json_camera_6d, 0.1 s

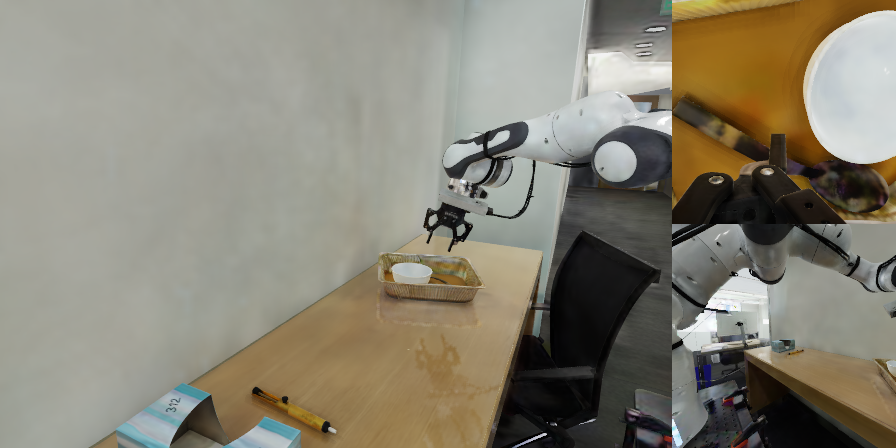R 315 64 1217, -29 91 30, -91 -35 20, 63. Camera 499, 1 -97 -23
{"arm": {"position": [0.315, 0.064, 1.217], "rotation": [-0.285, 0.220, -0.933, -0.915, -0.354, 0.195], "gripper": 0.063}}

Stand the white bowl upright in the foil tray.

{"arm": {"position": [0.327, 0.051, 1.204], "rotation": [-0.292, 0.216, -0.931, -0.918, -0.338, 0.210], "gripper": 0.070}}
